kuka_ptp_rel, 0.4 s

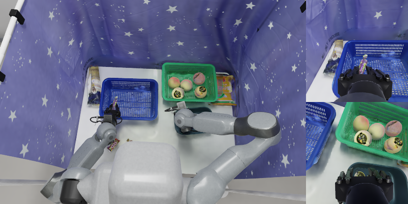R joints 38 40 -105 118 125 -14 51, 445 -210 117, 40 -4 -91, 28 -94 17, 49. L joints 67 -57 -4 -122 -56 40 -55, 460 198 142, 77 7 -64, 7 -100 -3, 25. Camera 29 -48 1416, 34 1 -94, 5 -100 1

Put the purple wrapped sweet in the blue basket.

R: GRIP(47.9)
L: PTP_REL {A1 -14.57, A2 -14.92, A3 6.93, A4 21.59, A5 -3.09, A6 -0.51, A7 -11.06}
L: GRIP(18.6)
